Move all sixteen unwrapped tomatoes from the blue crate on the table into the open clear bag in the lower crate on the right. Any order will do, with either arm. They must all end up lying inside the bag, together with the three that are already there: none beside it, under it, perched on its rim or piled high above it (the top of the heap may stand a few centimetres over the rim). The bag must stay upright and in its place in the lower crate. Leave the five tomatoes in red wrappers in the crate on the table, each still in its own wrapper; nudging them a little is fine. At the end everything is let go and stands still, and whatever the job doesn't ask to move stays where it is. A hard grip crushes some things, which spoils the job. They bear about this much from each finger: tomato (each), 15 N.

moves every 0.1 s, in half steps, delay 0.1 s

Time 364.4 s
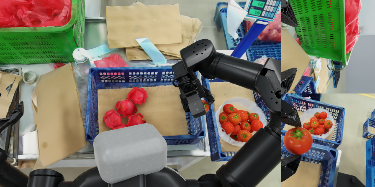C567 R564741335542590488411538474064e590646303 L375724342532526591594499467093e411750245

R563516529508504508500
R561522527508504508500
R557526525508504508500
R555530525508504508500
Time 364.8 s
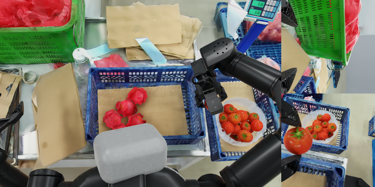C567 R577746340536593491409534478064e598651299 L375724342532526591594499467093e411750245

R555532525508504508500
R555534525508504508500
R555534523507504510500
R553536523507504510500
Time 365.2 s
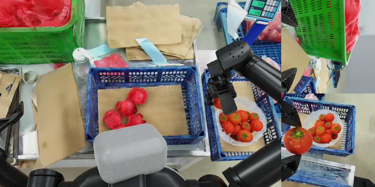C567 R588753345530595495406529481064e604658295 L375724342532526591594499467093e411750245

R553538523508504508500
R551540523508504508500
R551540523508504508500
R549540520508504508500
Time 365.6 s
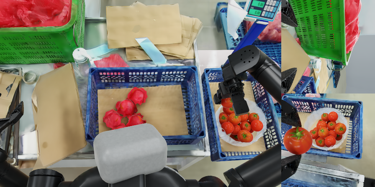C567 R598761349524597500404523484064e608665292 L375724342532526591594499467093e411750245

R547542520508502508500
R549544520508502508500
R549544518506504508500
R549544518506504508500
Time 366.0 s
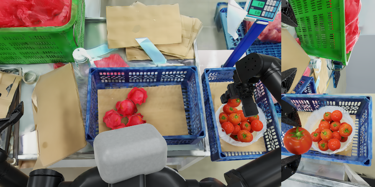C567 R607771353517598504403517486064e610670290 L375724342532526591594499467093e411750245

R547546520508504506500
R547548518506504506500
R547550514506502506500
R547552514506502506500
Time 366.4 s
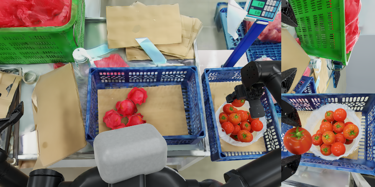C567 R616780357511599509401512488064e611674290 L375724342532526591594499467093e411750245

R545554512504504506500
R547554512504504504500
R541556514504502504500
R542558510502502504500
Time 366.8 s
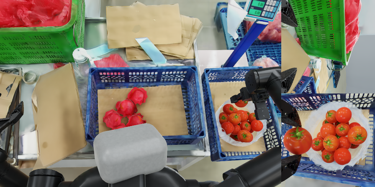C567 R624791360505599513401507490064e609679292 L375724342532526591594499467093e411750245

R540560510502502502500
R536564510
R530564505
R518540503
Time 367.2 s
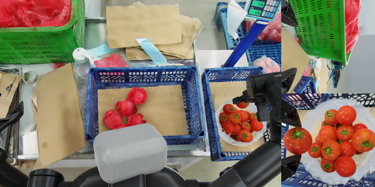C567 R629804363503599514401505490064e605685297 L375724342532526591594499467093e411750245

R512534501
R508536506
R504540502
R506530500
